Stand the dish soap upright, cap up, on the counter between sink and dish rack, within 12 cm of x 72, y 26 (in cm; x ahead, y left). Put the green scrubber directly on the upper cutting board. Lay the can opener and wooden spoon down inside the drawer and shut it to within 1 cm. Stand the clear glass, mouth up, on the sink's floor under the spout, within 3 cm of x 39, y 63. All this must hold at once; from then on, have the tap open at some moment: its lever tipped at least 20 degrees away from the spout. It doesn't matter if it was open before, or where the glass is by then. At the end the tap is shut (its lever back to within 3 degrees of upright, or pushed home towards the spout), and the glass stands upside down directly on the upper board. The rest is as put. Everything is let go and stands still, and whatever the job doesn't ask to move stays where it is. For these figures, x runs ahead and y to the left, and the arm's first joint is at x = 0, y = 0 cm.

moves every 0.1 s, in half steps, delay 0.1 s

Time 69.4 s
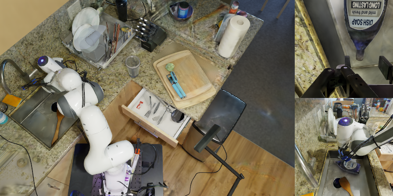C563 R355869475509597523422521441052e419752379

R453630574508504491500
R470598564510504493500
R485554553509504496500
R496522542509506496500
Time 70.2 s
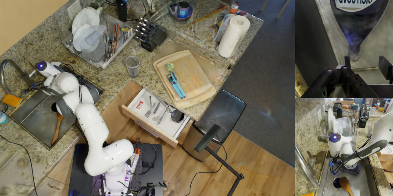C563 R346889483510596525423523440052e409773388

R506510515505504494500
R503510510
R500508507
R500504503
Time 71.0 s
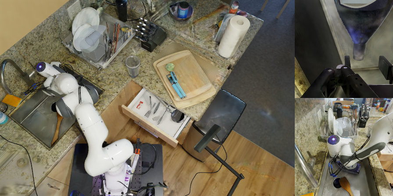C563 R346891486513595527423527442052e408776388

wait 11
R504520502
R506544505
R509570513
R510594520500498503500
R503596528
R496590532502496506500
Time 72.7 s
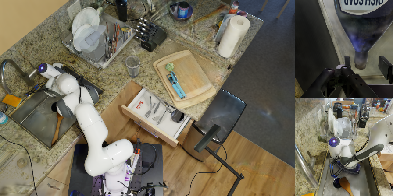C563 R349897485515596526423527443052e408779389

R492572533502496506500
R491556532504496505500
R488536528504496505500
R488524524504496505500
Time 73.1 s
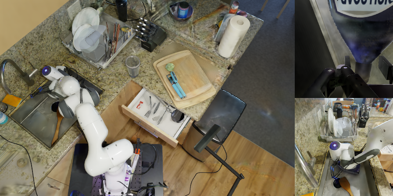C563 R350906487514596525422527443052e407786391

R489516518502494503500
R490514517502494503500
R491514514502494503500
R492514513
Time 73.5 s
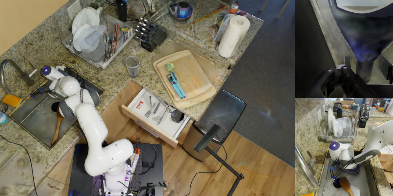C563 R350907488514596526423527443052e407788391

R493516510502496503460
R494512509501498502460
R498508507501500502460
R498502504500500500468
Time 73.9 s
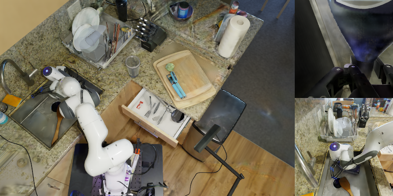C563 R349909489513595527423527442028e407790391

R498500501500500500477
R500500500498500501478
R500500497498500501478
R500500497498500501478
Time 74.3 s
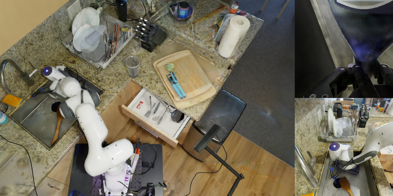C563 R349909490512595527423527442023e407791391

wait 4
R504470492500504500490
R508442487502508499490
R515402479503512500490
R522366469504518499490
R530340456506522501490
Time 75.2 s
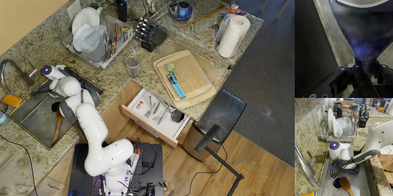C563 R348905491512595528422526443023e408788391

R539328444506524501490
R552332429507526502490
R564340421508528504490
R574356411512526509490
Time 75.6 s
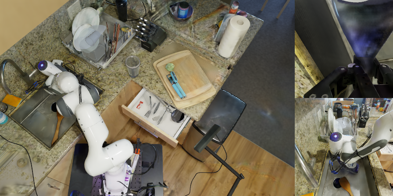C563 R349884488511594531417526451023e410770386

R578368403514526512490
R583378397518524514490
R588382393521524515490
R582368402525528514490
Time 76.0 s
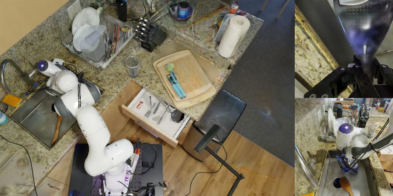C563 R357866478507593537410522462023e417749375

R575350413529534513490
R559324435532542509490
R544304455535550507490
R531298488541562505490
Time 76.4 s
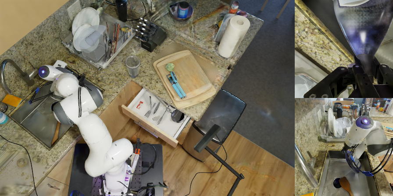C563 R363850472508588547405521477023e422736363

R523298515547572503490
R514316547551582502490
R506332572555588504490
R497354591557588503490
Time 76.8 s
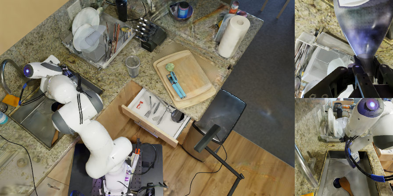C563 R366824473526577558403521515023e423731354

R490372604558586502490
R485406598550572501490
R483428585543556501490
R487450559532536499490
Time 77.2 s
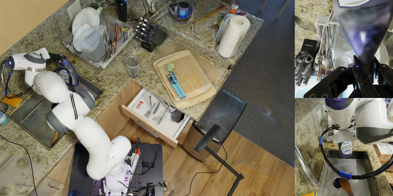C563 R365808486550563559419511557023e413739360

R493458535523522498490
R500458517516514498490
R504454505513510498490
R506452501513508498490
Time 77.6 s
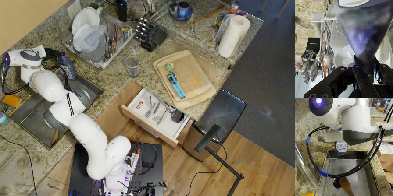C563 R364808491554561558422509562023e407745364

R506456498512506499490
R505464496510506497490
R504476495506504498490
R504488495
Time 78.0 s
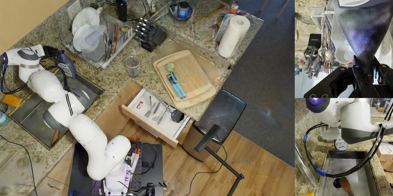C563 R364803491556557560424506565023e407745364

R503496498
R504500499
R504500499
R503502498
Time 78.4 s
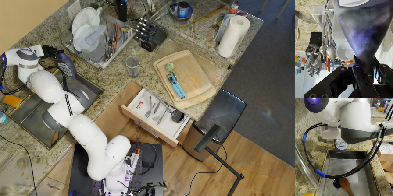C563 R364802491557557560425506566023e406745363

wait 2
R512504523503502500490
R522506551506504501490
R537510587510508500490
R543516622513510498490
R533530630516510498490
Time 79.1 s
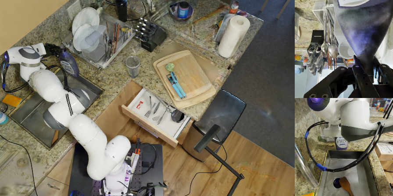C563 R369801495559555559427505568023e407747365

R521542626516510498490
R501552593512506499490
R487556564509504498490
R481548539506500501490
